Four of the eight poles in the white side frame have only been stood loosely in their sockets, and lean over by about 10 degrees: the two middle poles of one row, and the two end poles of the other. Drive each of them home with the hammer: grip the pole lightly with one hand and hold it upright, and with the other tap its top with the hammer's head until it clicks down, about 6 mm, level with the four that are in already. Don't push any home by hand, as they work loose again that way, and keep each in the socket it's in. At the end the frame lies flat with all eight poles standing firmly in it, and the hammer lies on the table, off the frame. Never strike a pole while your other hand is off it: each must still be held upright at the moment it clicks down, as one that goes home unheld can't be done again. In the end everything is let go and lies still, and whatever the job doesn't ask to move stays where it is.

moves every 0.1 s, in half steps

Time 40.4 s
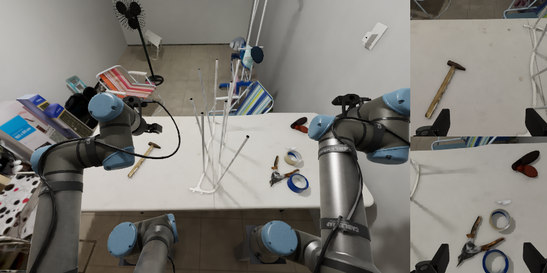C551 R626635369498589546600502500087 L439634369501587549600499499088

R491508514503496500500 L494512505
R481514527503494500500 L488524508500502500500
R453532562507486502491 L473556521500506500494
R436546588511480504491 L463578527498510501494
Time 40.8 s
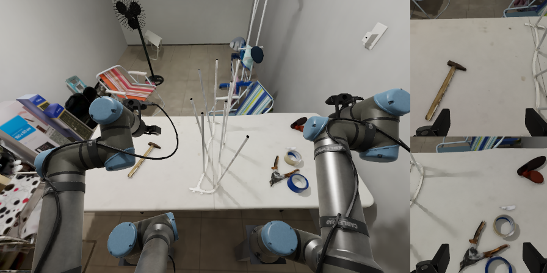C551 R621639376495587549600502506082 L436640371502587549600499497084

R417560609515474505482 L452598534498512501489
R413562613515474505490 L451602535497514500494
R407564616514474507482 L447606536500514500489
R407566616514476507491 L447606536500514500494
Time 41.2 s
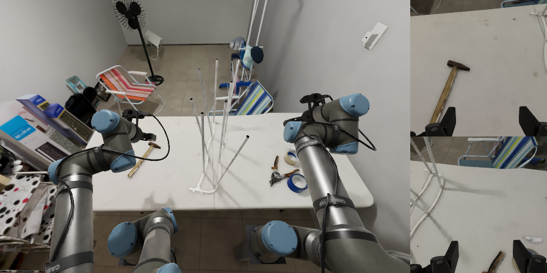C551 R605650396484582555597505522064 L427659378506588548599500488073

R409566614514476509482 L447606533500514500489
R407566613514476509490 L447606533500514500494
R407566613513476512482 L447606530500514500489
R406566611515476511491 L447606530503514500494
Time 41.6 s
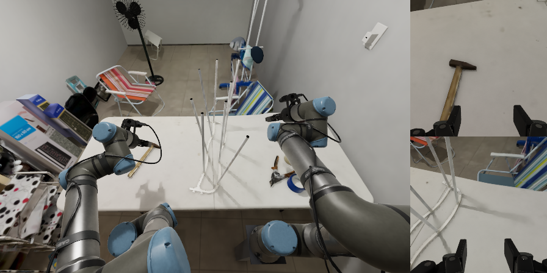C551 R588662417470575559593508537045 L417678384510587548598500479062

R406566611513476512487 L446604529502514499491
R405564610513476512495 L446606529503514500500
R403564611513478515500 L444604527502516499500
R403564608515478514500 L446606526503516500500
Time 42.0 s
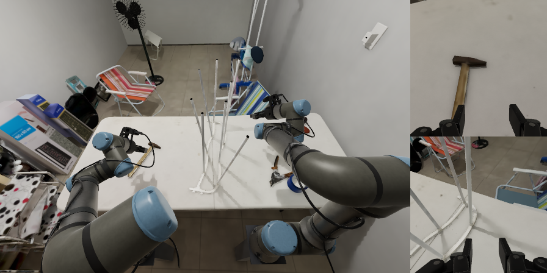C551 R571674437455567560585512551036 L407697389515587548595500470056

R402564610514478517500 L446604526504516499500
R403566608514478517500 L447606525504514499500
R407566603513480518500 L449600523504514499500
R410562597512482516500 L452598521504514499500
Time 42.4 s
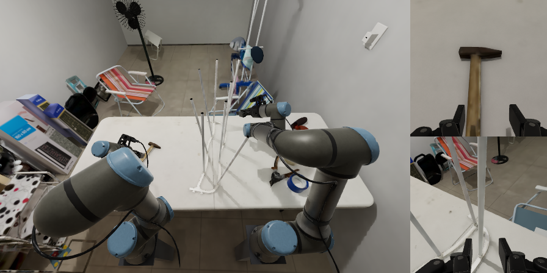C551 R554685456441556558576515563036 L397715394519585549592501461056

R433546572508486512500 L465572515503510500500
R453532549505490509500 L475550508502506499500
R480514520504496505500 L490520504
R489506509 L494508502
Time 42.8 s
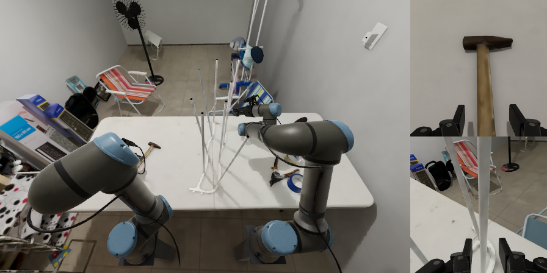C551 R546691465435551557572517567036 L393724395522585549591501458056

hold
hold
hold
R491502508 L501510507
R483500517 L503520513
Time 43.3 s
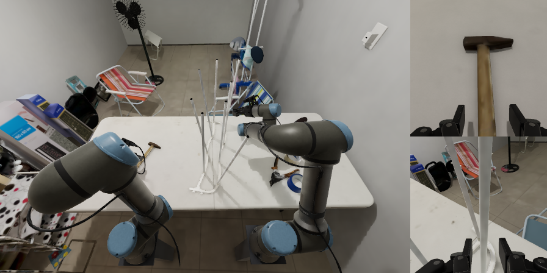C551 R545691465435551557572517567036 L393725396522585549591501458056

R476498527 L510536521
R472498529 L512542526
R476498524 L512544526
R480498520 L511540525
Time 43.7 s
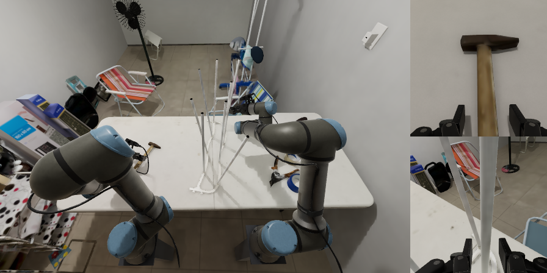C551 R541691470435551557572517567036 L395732400522585549591501458056

R488498513499500498488 L509532516500500500492
R489498512499500498488 L508524515500500500492
R494498505500500500477 L504514507500500500485
R495496504501500502487 L502510506500502500492
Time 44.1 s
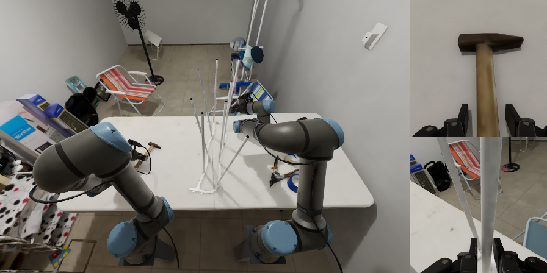C551 R539691471435551556572517567018 L396736402522585549591501458044

R497498497503500500488 L501504502500502500460
R495498494506500498500 L501502502500500500460
R490496482510500494500 L500500500500500500462
R486494478515500490500 L500500500500500500476
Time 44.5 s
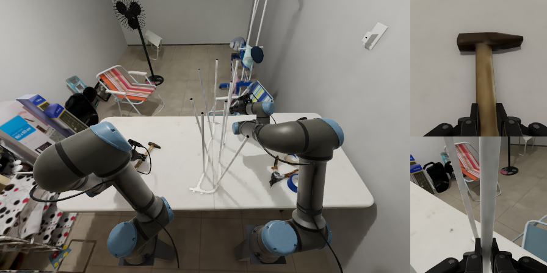C551 R538691470436550559572512568012 L396736403522585549591501458024

R483494472518500490500 L500500500500500500476
R485492473518498490500 L500500500500500500476
R489492478515498492500
R492494485509500495500
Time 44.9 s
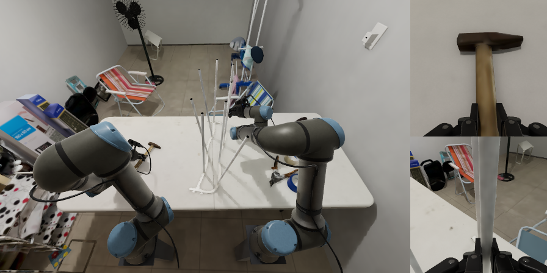C551 R536690465439548563572502569012 L396736403522585549590501457024

R496494495
R499494498
R500494500
R500494500
R500494500
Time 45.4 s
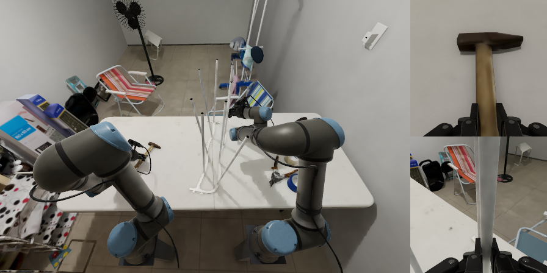C551 R536690465439548564573501569012 L396736403522585549590501457024

R500496500
hold
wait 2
L507486505500498497490
L514470507499496496490
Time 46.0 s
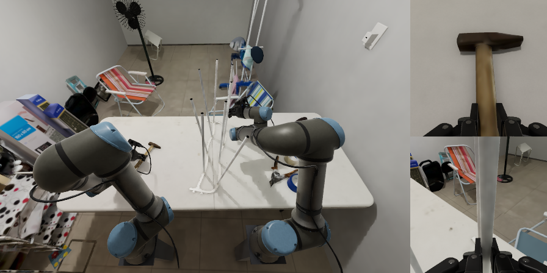C551 R535690465439548564573501569012 L397735403522584549591500458024

L531428518499492490490
L544398523501488486490
L557370532503486482490
L562364531504486480490
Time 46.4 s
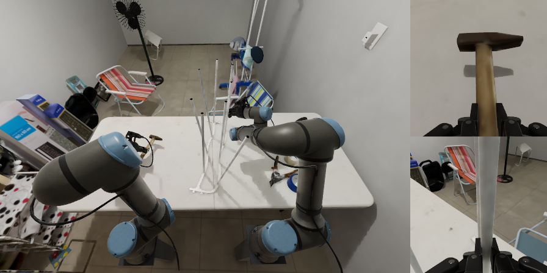C551 R535689465439547564573501569012 L405717407527582550593492465024

L566360533504486478490
L567362532505486475490
L570362535505486472490
L571362533505488472490
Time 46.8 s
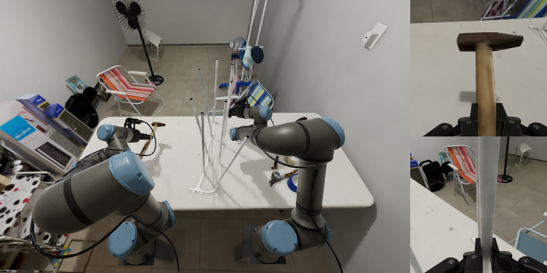C551 R535689465439547564573501569012 L417692413535576555593477473024

L570362532503488470490
L572362530502490469490
L572362530502490469490
L573362529501492467490
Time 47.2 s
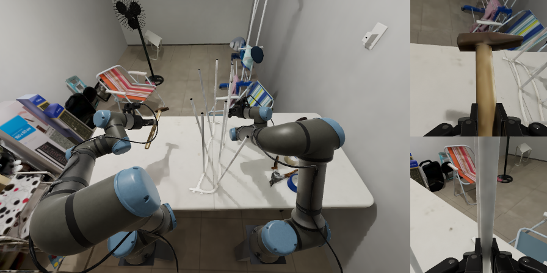C551 R535689465439547564573501569012 L430668418545567559589460479024

L572362528499492469490
L572362528498494467490
L573362526498494467490
L573364526497496466490
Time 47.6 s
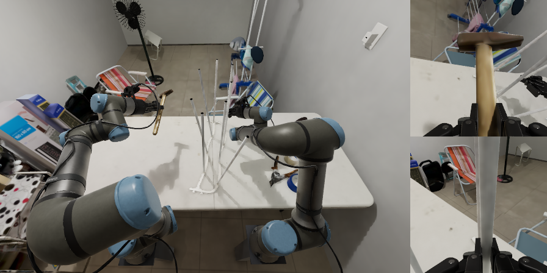C551 R535689465439547564573501569012 L443643423555558560580442483024

L572362525494496466490
L572362525493498464490
L571362523491498465490
L574364523491500465490
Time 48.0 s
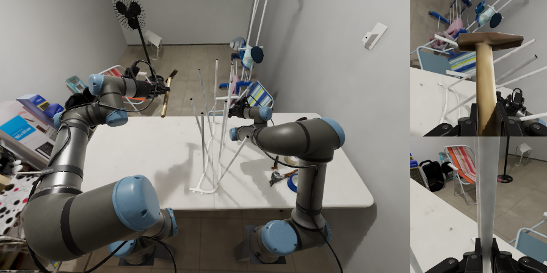C551 R535689465439547564573501569012 L456618428566547559565425487024

L579366524490502467490
L586370523488504465490
L598380521490506467490
L606392521488506468490
